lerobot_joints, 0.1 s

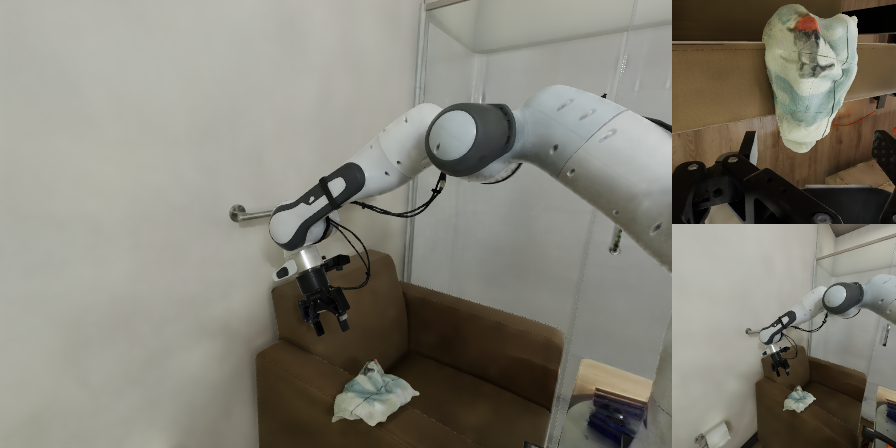R joints -9 56 12 -73 -10 98 -86, 598 -17 3, -51 -2 -86, -86 -2 51, 87. Camera 126 529 456, 64 -74 -23, -75 -66 2
{"j1.pos": -9.3, "j2.pos": 56.4, "j3.pos": 12.1, "j4.pos": -72.6, "j5.pos": -10.4, "j6.pos": 98.3, "j7.pos": -86.1, "grip.pos": 99}

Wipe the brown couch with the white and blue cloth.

{"j1.pos": -10.0, "j2.pos": 54.1, "j3.pos": 12.3, "j4.pos": -76.8, "j5.pos": -10.2, "j6.pos": 100.7, "j7.pos": -86.1, "grip.pos": 100}
